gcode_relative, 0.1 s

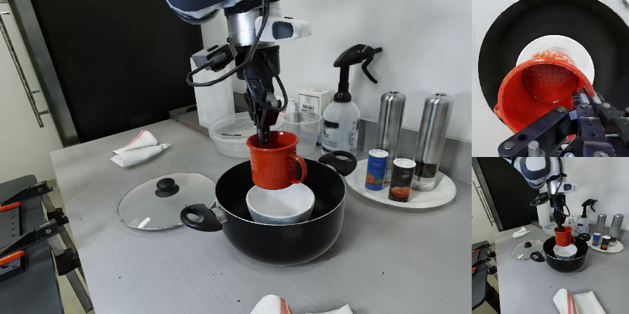R 578 -305 188, -2 -6 -100, 34 94 -6, 4. Camera 257 -673 390, 51 74 -43, 79 -60 -10

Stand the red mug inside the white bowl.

G91 G1 X0.3 Y0.4 Z0.1 A0.0 B0.0 C0.0 S0.3
